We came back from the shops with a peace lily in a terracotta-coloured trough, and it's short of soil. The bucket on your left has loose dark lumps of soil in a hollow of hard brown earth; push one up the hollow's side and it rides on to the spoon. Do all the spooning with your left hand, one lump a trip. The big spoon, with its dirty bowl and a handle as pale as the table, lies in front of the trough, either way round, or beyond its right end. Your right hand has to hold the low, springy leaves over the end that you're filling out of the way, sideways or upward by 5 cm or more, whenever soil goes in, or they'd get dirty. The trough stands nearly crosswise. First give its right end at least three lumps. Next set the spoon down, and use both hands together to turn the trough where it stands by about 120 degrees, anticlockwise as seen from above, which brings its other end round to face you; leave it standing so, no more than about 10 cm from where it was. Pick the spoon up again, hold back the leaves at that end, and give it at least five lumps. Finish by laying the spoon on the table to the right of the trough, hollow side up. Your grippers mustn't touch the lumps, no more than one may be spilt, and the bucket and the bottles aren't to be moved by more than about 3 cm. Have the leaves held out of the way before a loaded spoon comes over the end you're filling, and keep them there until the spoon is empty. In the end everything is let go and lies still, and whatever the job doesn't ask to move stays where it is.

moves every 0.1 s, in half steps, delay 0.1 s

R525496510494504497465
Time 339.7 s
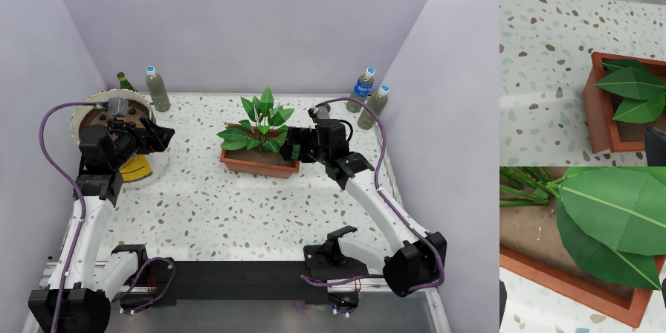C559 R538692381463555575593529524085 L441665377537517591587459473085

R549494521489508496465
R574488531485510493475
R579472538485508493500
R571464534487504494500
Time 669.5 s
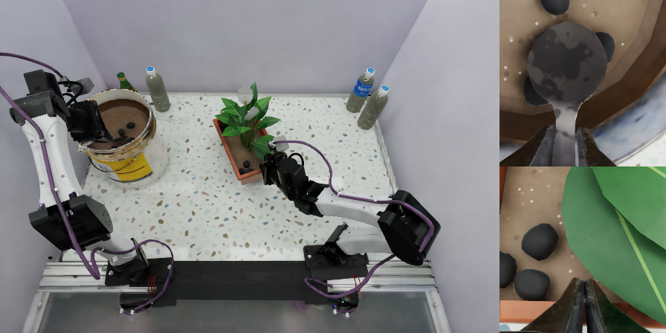C559 R514709378455534583589513543000 L402673375515582556596475511011

R502508498
R502508498
R502508498
R502508498
R502508498
R502508498
R502508498
R502508498 L494500509
R502508498 L493500517
R502508498 L490500525
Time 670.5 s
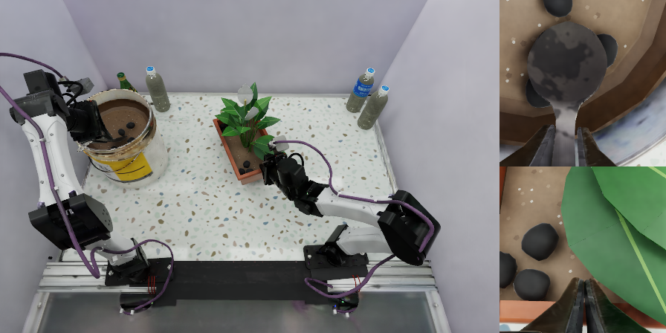C559 R514709378455534583589513543000 L402673375514582556596475511011

R502508498 L489498531
R502508498 L492496521
R502508498 L495496519
R502508498 L497496518500500500490
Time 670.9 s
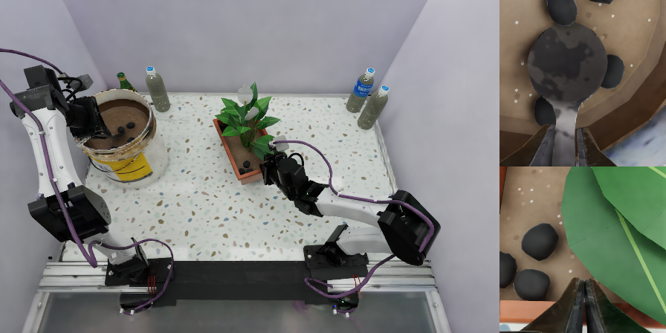C559 R514709378455534583589513543000 L400674379515582555596475511011

R502508498 L495496519
R502508498 L497496520
R502508498 L497498518500502500490
R502508498 L497496516
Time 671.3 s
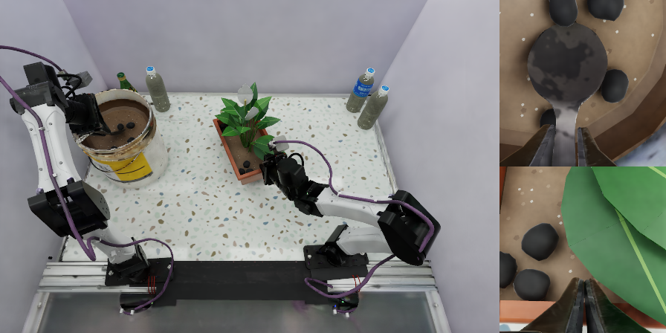C559 R514709378455534583589513543000 L399674382515582556596475511011

R502508498 L500496512
R502508498 L503496507
R502508498 L506496503
R502508498 L506496501
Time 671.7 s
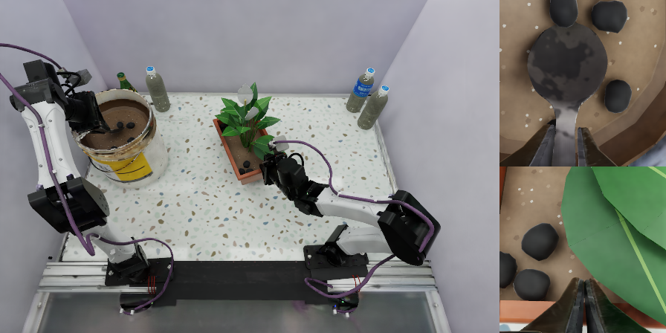C559 R514709378455534583589513543000 L398674383514582556596475511011

R502508498 L506496501
R502508498 L506496501
R502508498 L506496501
R502508498 L504498499
R502508498 L503502496
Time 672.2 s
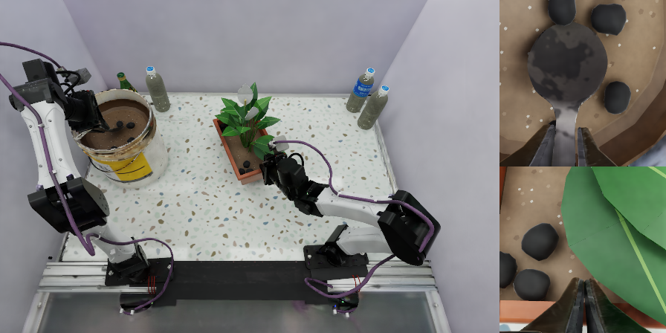C559 R514709378455534583589513543000 L398673384514581557596476511011

R502508498 L503504496
R502508498 L503504496
R502508498 L503504496
R502508498 L503502496
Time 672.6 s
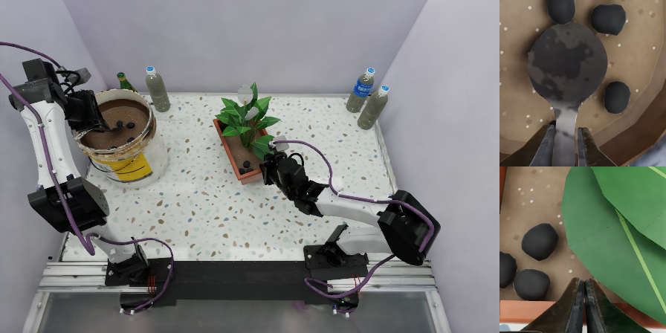C559 R514709378455534583589513543000 L398673384514581556596476511011

R502508498
R502508498
R502508498
R502508498
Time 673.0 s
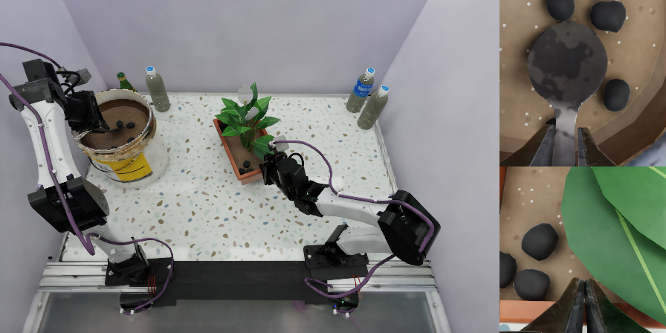C559 R514709378455534583589513543000 L398673383514582556596475511011

R502508498 L497500508
R502508498 L491500515502498500490
R502508498 L488500524
R502508498 L487498528
R502508498 L488496522
R502508498 L490496521504500503490
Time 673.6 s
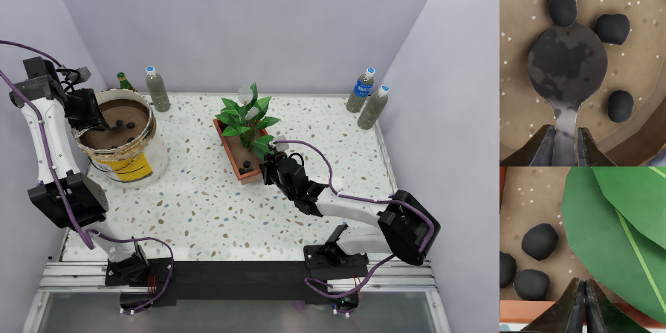C559 R514709378455534583589513543000 L397674386515582556596475511011

R502508498 L493496517
R502508498 L493496519
R502508498 L490498521
R502508498 L490500521
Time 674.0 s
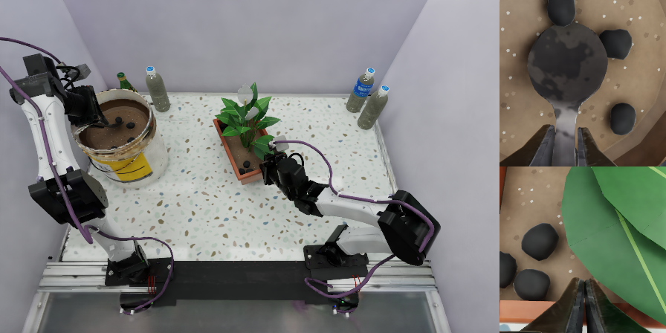C559 R514709378455534583589513543000 L396673389514581556596475511011

R502508498 L490498521
R502508498 L491496515
R502508498 L495496507
R502508498 L496498501
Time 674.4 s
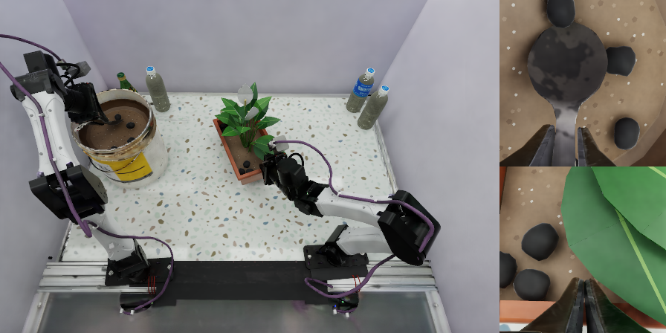C559 R514709378455534583589513543000 L395674391514581557596476510011

R502508498
R502508498
R502508498
R502508498 L498498500
R502508498
R502508498
R502508498
R502508498
R502508498
R502508498
R502508498
R502508498
R502508498
R502508498 L495498507
R502508498 L491498517504500501490
R502508498 L488500524
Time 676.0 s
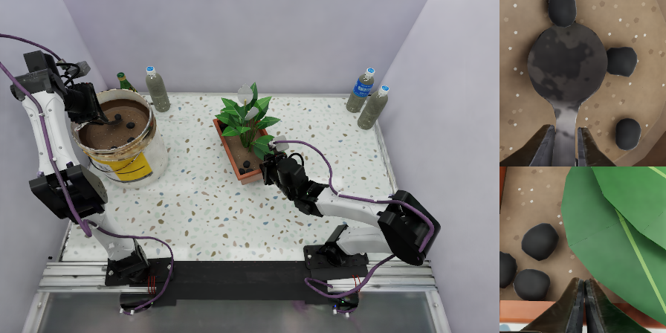C559 R514709378455534583589513543000 L395673392514581557597476511011

R502508498 L487504530
R502508498 L486510534
R502508498 L488510534502500500490
R502508498 L488510533
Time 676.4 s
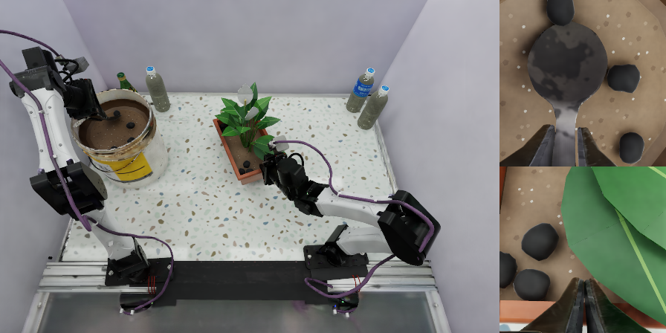C559 R514709378455534583589513543000 L393673395513580558597477510011

R502508498 L491508531
R502508498 L486504534504500501490
R502508498 L488508533
R502508498 L492508525
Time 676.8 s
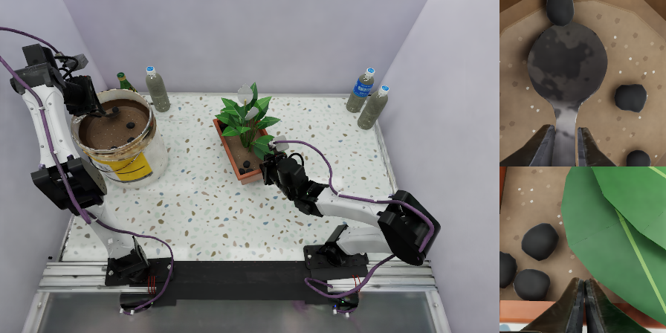C559 R514709378455534583589513543000 L392673399513580559597477510011

R502508498 L494506523502502500490
R502508498 L495504519
R502508498 L495502517504502501490
R502508498 L495502519
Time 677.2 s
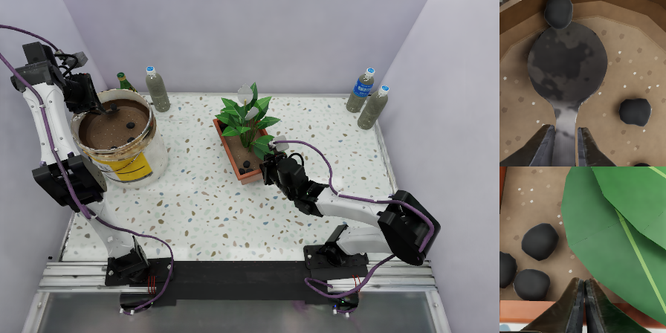C559 R514709378455534583589513543000 L390673401512579560597478510011

R502508498 L497502518
R502508498 L494502521504502501490
R502508498 L497504516
R502508498 L500508510
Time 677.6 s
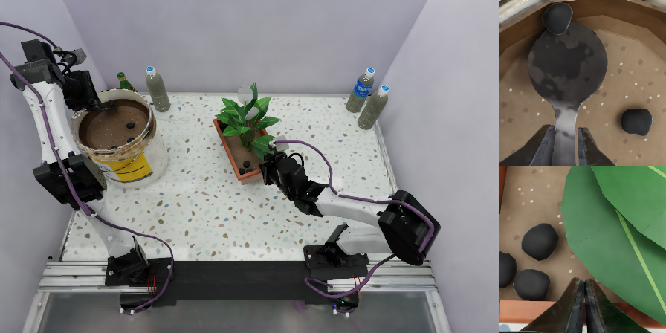C559 R514709378455534583589513543000 L390672403512578561597478509011

R502508498 L500508510
R502508498 L500508510
R502508498 L500508510
R502508498 L500508510
R502508498 L499506508
R502508498 L499506508
R502508498 L499502506
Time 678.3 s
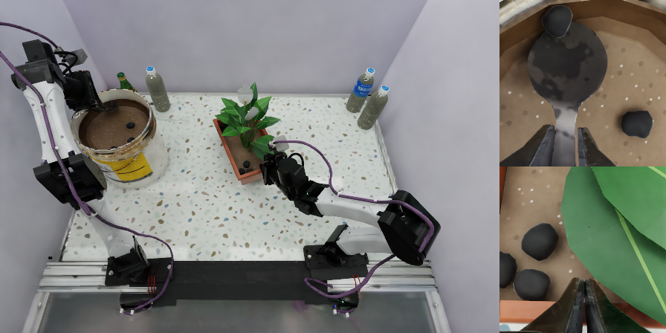C559 R514709378455534583589513543000 L390673403512578561597478509011

R502508498 L499500504
R502508498 L499500504
R502508498 L499500504
R502508498
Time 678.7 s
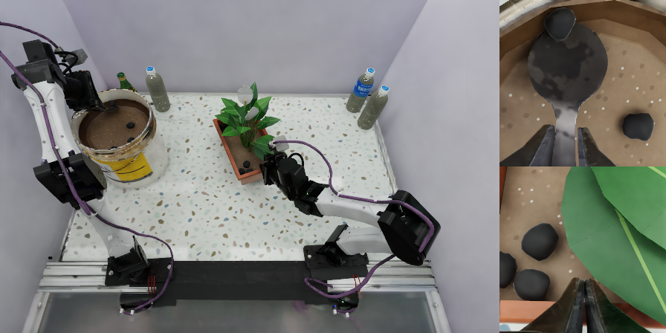C559 R514709378455534583589513543000 L390673404512578561597478509011

R502508498
R502508498 L502496502
R502508498 L502492502504500501490
R502508498 L502488502
R502508498 L502486500
R502508498 L500480500506500503490
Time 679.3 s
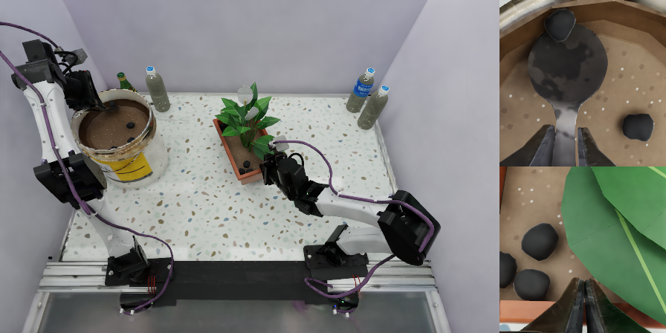C559 R514709378455534583589513543000 L390673404512578561597478509011

R502508498 L500476502508500503490
R502508498 L502472500508500503490
R502508498 L502470500510500504490
R502508498 L502468500510500504490
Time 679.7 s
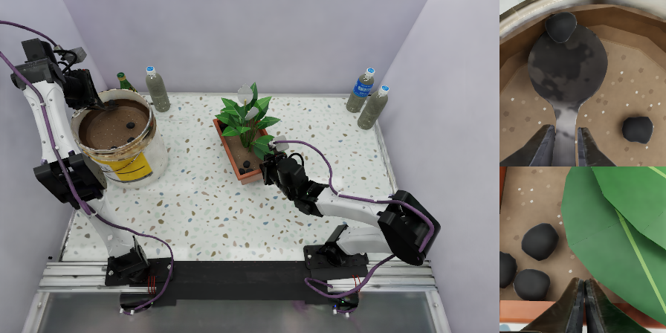C559 R514709378455534583589513543000 L389672405511577563597479509011

R502508498 L502470498510500504490
R502508498 L505470495510500504490
R502508498 L505470493513500506490
R502508498 L506468491519500509490
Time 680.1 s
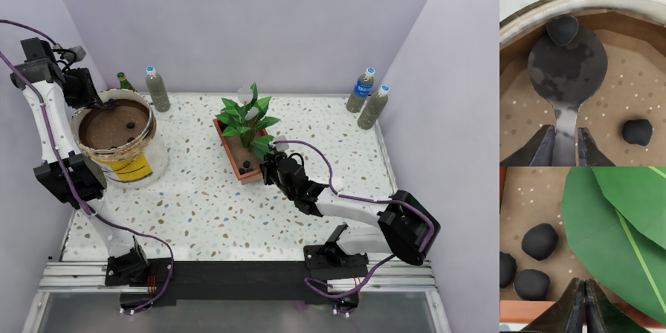C559 R514709378455534583589513543000 L389671405511576564597479508011

R502508498 L506466489524502512490
R502508498 L508464487530502515490
R502508498 L508460487535502518490
R502508498 L508462487539502519490
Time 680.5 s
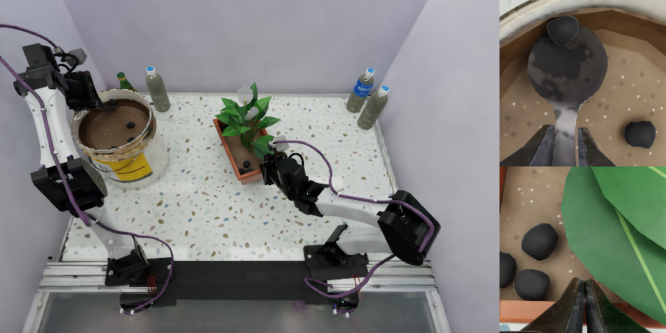C559 R514709378455534583589513543000 L390672404509573568598481507011

R502508498 L506462489543502522490
R502508498 L503468492545502522490
R502508498 L501476496547502524490
R502508498 L498478500545500522490
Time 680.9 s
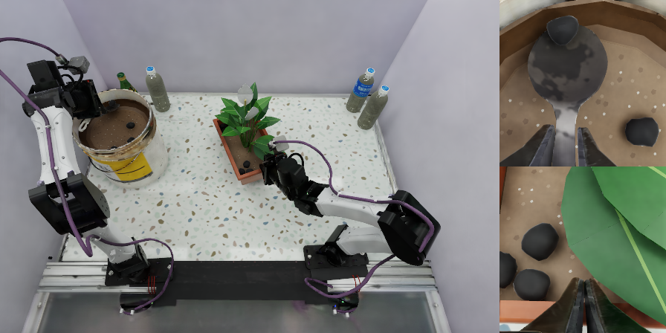C559 R514709378455534583589513543000 L392673401505563577599487503011

R502508498 L498476502543500522490
R502508498 L497470506541500521490
R502508498 L495468503539500521490
R502508498 L496472501539500521490
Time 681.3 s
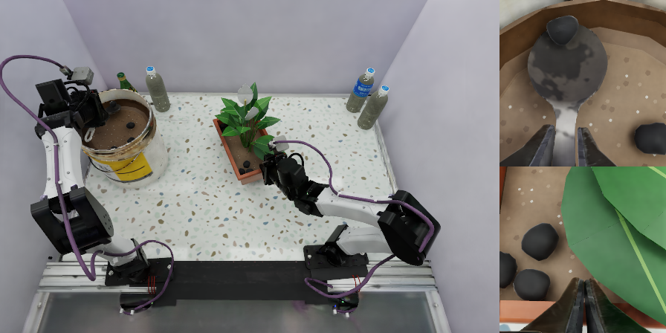C559 R514709378455534583589513543000 L392676400502552585600493501011

R502508498 L498472500535500518490
R502508498 L498470500528500515490
R502508498 L498462502522500512490
R502508498 L496462501517500509490
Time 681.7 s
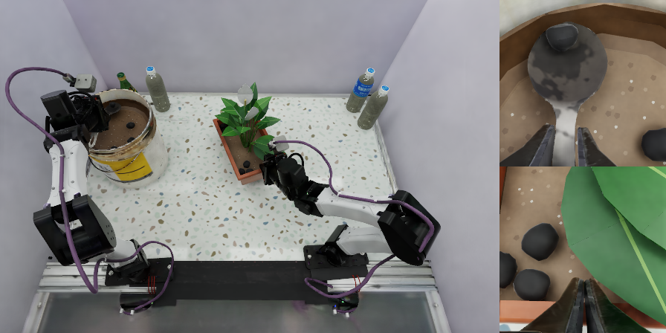C559 R514709378455534583589513543000 L392678400500543590600498500011

R502508498 L496466499515498509490
R502508498 L498466500515498509490
R502508498 L500466500515500509490
R502508498 L496468499513498506490
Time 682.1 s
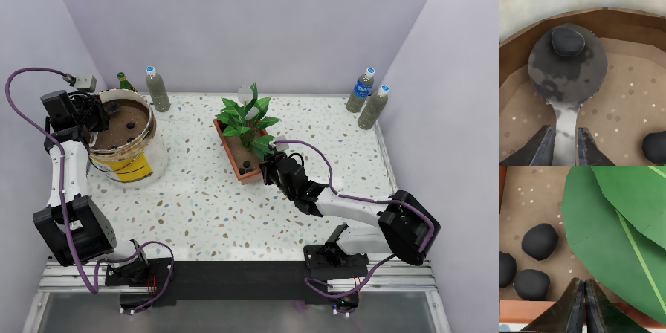C559 R514709378455534583589513543000 L392677400500541591600500500011

R502508498 L498478498507498505490
R502508498 L499496496
R502508498 L499514494
R502508498 L499520496492498497490
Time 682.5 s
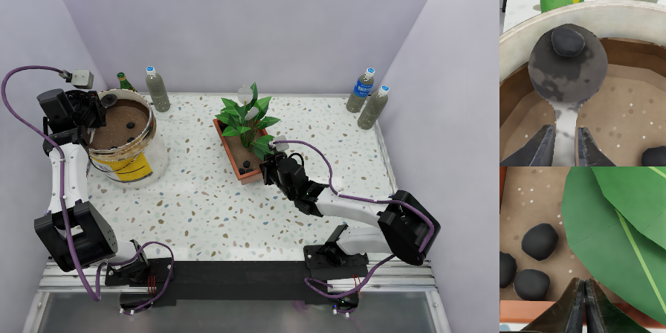C559 R514709378455534583589513543000 L392671401499534594600504500011

R502508498 L499520496494498497490
R502508498 L499516496494498497490
R502508498 L499514496
R502508498 L498508498
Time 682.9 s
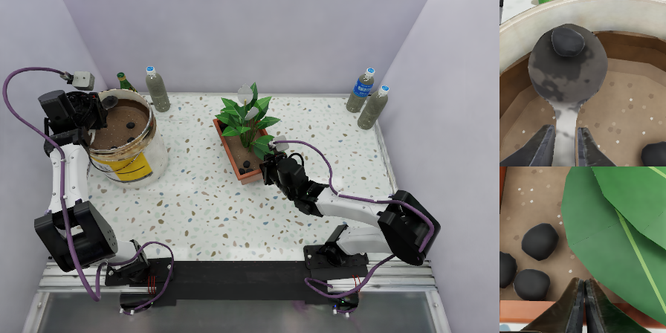C559 R514709378455534583589513543000 L392672400499535594600503500011

R502508498 L498506498
R502508498 L500504498
R502508498 L500504500
R502508498
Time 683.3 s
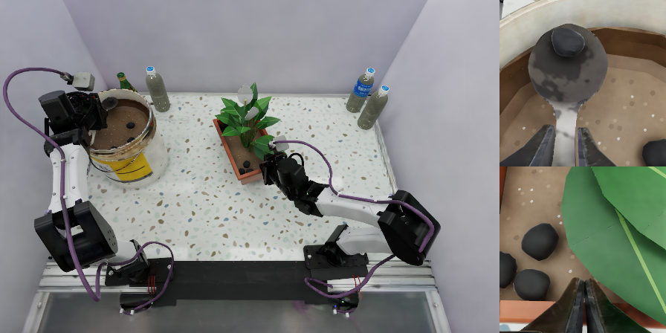C559 R514709378455534583589513543000 L392673400498536593600503501011

R502508498
R502508498
R502508498
R502508498 L500486498504500499490
R502508498 L499476494510500500490
R502508498 L500462490516500501490
R502508498 L502448486520502499490
R502508498 L505428481528502501490
R502508498 L506410479533502499490
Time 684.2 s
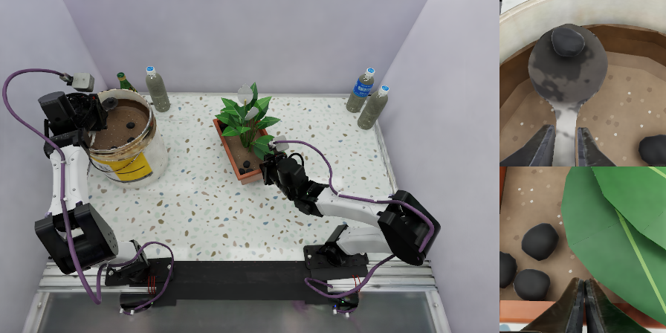C559 R514709378455534583589513543000 L392672399498535594600502501011

R502508498 L532422467533508499490
R502508498 L556438457529516499490
R502508498 L563460454522518500490
R502508498 L575472454518520499490
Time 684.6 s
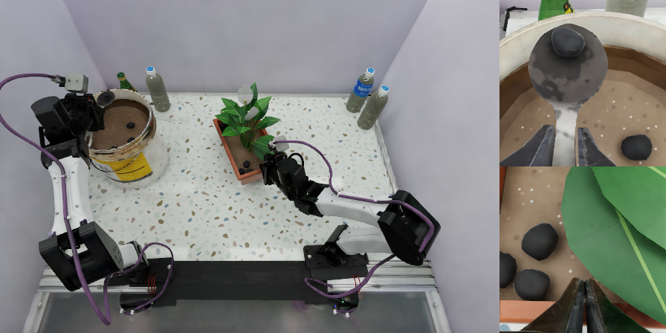C559 R514709378455534583589513543000 L395663393500524597600502500011

R502508498 L578478457516522499490
R502508498 L587488456513524498490
R502508498 L587490452513524498490
R502508498 L587492452513522498490
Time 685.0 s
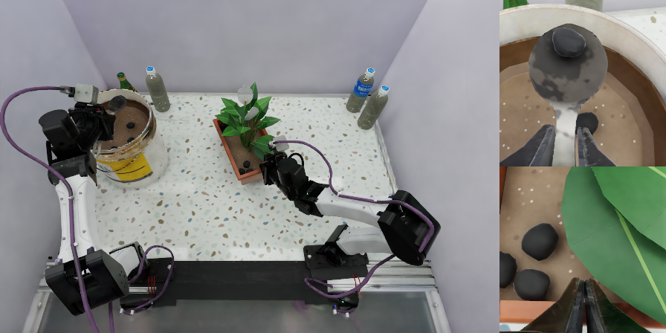C559 R514709378455534583589513543000 L406661386508518598600502491011

R502508498 L586498450509522495490
R502508498 L583502451509522495490
R502508498 L581506453507520497490
R502508498 L579514453505520497490
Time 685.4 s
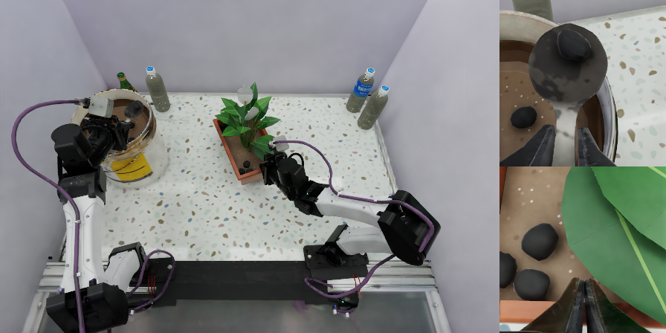C559 R514709378455534583589513543000 L420660378520512597598503480011

R502508498 L579522455502522498490
R502508498 L574528458500520498490
R502508498 L567532465498520498490
R502508498 L568542469498522500490
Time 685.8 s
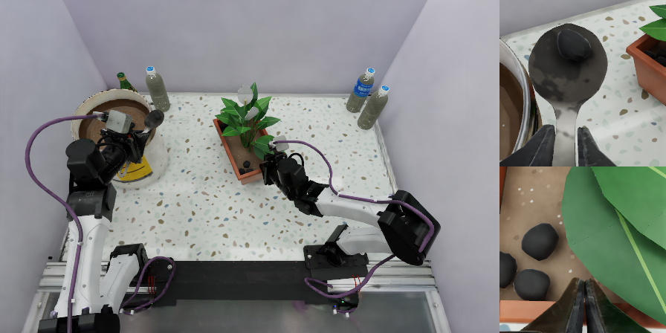C559 R514709378455534583589513543000 L434661371534509594594504466011

R502508498 L566546473498524502490
R502508498 L563548476500522502490
R502508498 L564546481501526504490
R502508498 L565546485505530507490
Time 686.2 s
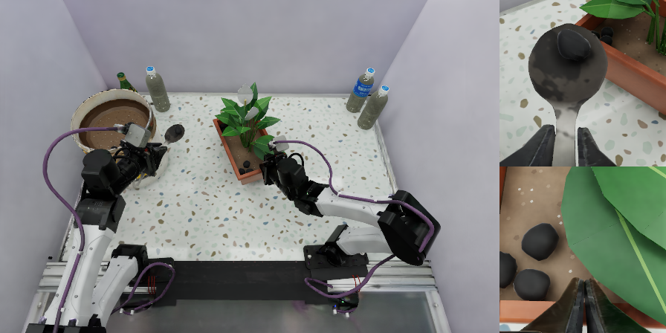C559 R514709378455534583589513543000 L446669365548512587588503452011

R502508498 L558538492507528507490
R502508498 L560540496509532510490
R502508498 L565542499510536510490
R502508498 L563538501511536508490
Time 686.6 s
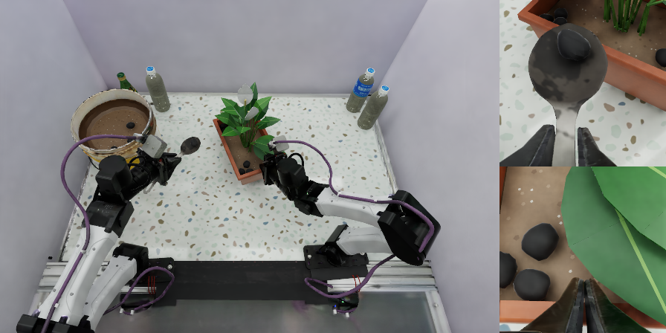C559 R514709378455534583589513543000 L454677362559515580580504440011

R502508498 L568544508510536512490
R502508498 L570540516514536515490
R502508498 L572534520516536515490
R502508498 L572528533519534518490
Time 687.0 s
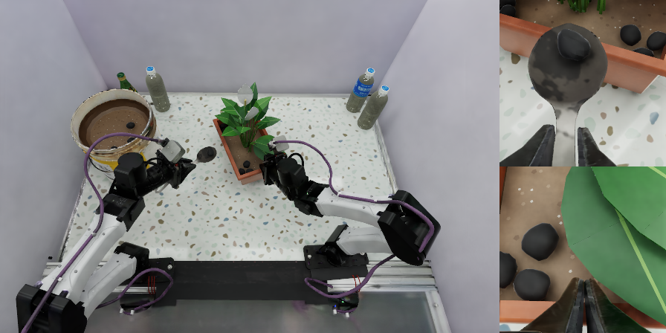C559 R514709378455534583589513543000 L464687364570522568569506428011

R502508498 L568524542521530520490
R502508498 L562512543521526518490
R502508498 L556494542529524523490
R502508498 L549470543536520524490
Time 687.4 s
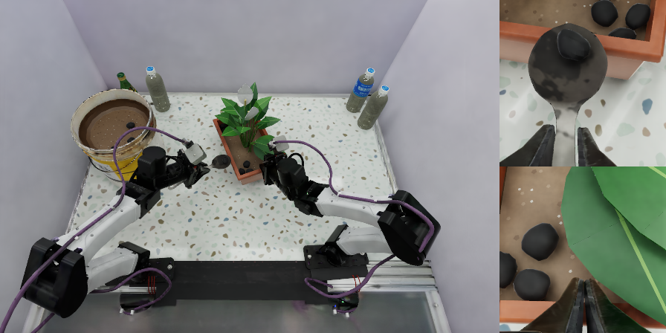C559 R514709378455534583589513543000 L473699367576532557557511418011

R502508498 L540460539539516521490
R502508498 L531474534536512526490
R502508498 L521488530533510530490
R502508498 L518490525529508529490
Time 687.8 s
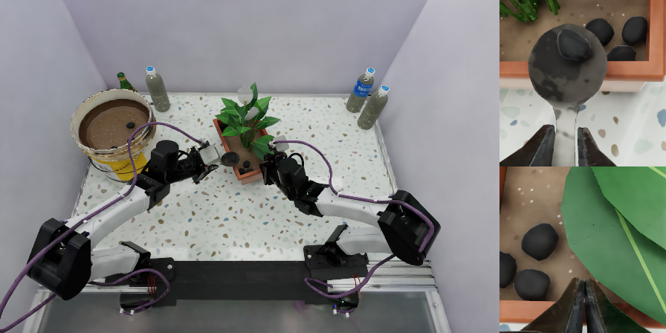C559 R514709378455534583589513543000 L480698370577534553546527416011

R502508498 L515492521529508531490
R502508498 L511496518527508531490
R502508498 L511498516527508533490
R502508498 L508494515533512534490
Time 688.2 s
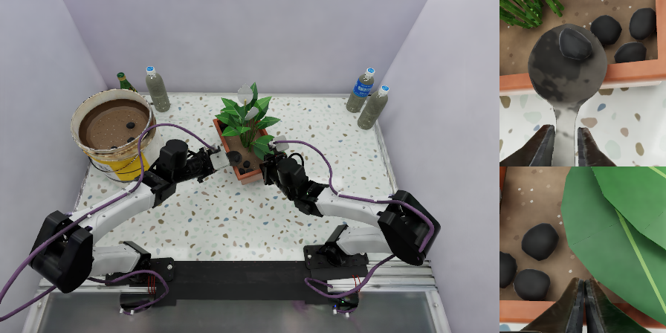C559 R514709378455534583589513543000 L482699371575540553537542417011

R502508498 L506490515539516535490
R502508498 L502486514545518536490
R502508498 L502484513547520536490
R502508498 L502484511549522537490
